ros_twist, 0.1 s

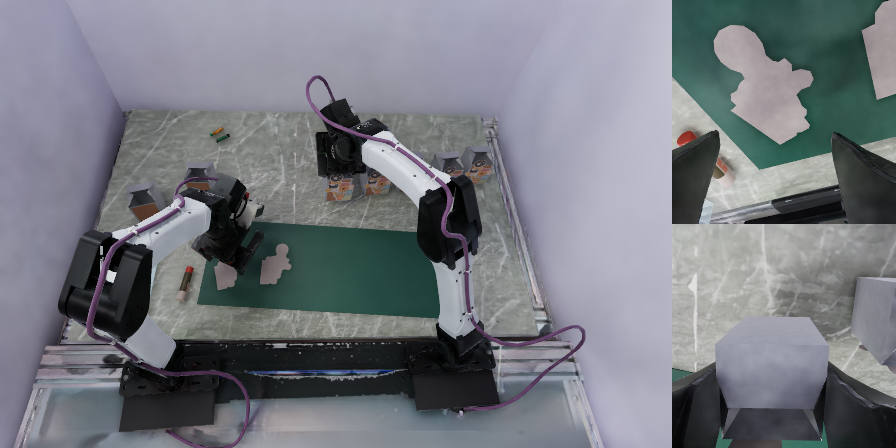R 451 -78 121, 52 8 -85, 7 -100 -5, 63. L 244 197 51, 11 -7 -99, -50 -87 1, 85. Camera -160 24 952, 48 -9 -87, -8 -100 6

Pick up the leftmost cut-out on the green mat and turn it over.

right_twist: {linear: {x: -0.004, y: 0.008, z: -0.001}, angular: {x: 0.03, y: -0.01, z: 0.02}}
right_gripper: {position: 0.051}
left_twist: {linear: {x: 0.001, y: -0.002, z: 0.007}, angular: {x: 0.00, y: 0.02, z: 0.02}}
left_gripper: {position: 0.086}
